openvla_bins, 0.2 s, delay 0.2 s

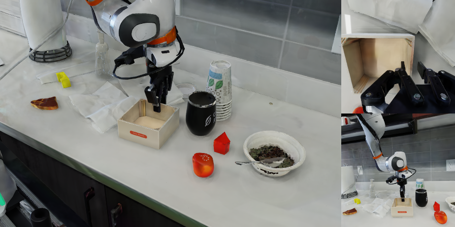R -32 -24 1179, -1 83 55, 44 -49 75, 30. Camera 687, 1 -83 -55

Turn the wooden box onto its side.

128 128 128 128 128 128 0
